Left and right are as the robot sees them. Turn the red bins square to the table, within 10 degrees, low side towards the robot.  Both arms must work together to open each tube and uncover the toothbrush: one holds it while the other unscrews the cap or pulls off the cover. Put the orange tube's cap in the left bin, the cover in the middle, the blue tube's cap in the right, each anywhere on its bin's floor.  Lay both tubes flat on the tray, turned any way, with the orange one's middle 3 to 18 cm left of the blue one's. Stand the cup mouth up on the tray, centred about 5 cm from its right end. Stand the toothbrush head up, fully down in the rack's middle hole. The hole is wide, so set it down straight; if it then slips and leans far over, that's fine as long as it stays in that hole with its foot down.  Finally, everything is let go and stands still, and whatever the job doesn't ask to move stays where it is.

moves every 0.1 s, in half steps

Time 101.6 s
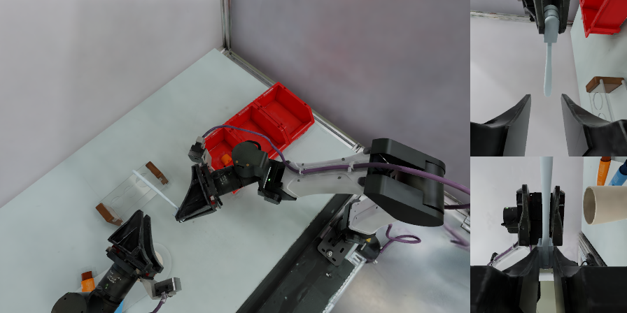C566 R466640275407506463507600499015 L449639277552502585507600494036

R489484505498504513490 L524492516512508513500
R491486508500504511490 L524494516510506510500
R491490508501504510490 L522494518508506509500
R491494508501504507490 L521494519507504507500
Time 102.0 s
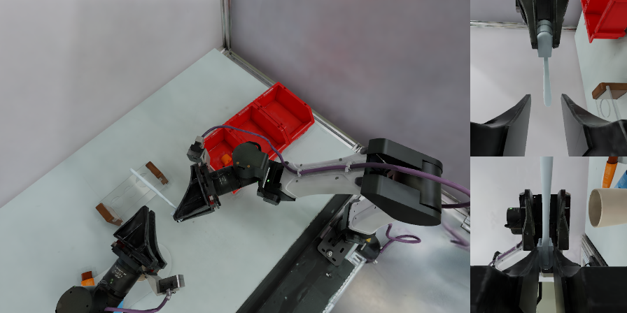C566 R465639276407503464504600498015 L452638279555501584504600497036

R493496507503502506490 L515496519507502507500
R496494504 L512498513505502506500
R497494503 L508500509504500504500
R500494503 L503500506
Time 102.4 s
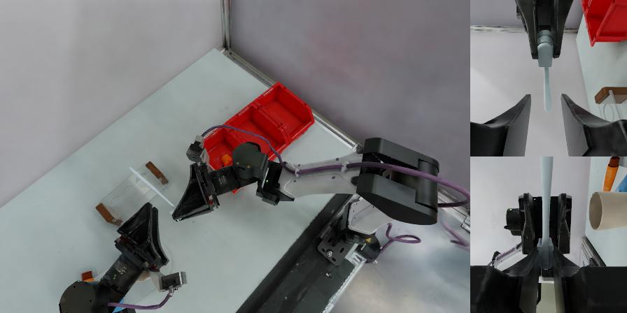C566 R464639276406501465502600498015 L454638280556500583502600498036

R500496503 L504500504
L504500504
L504500504
L504500504
